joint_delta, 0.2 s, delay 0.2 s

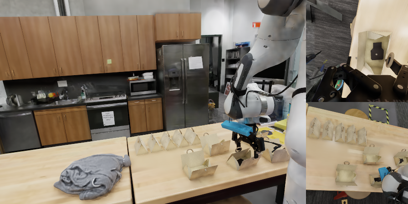R joints 23 0 -46 -159 -6 157 64, 336 -148 72, -8 -2 -100, 99 13 -8, 89. Camera -216 438 539, 94 -24 -25, -26 -96 -7

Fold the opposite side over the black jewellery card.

R489564545509681552368500
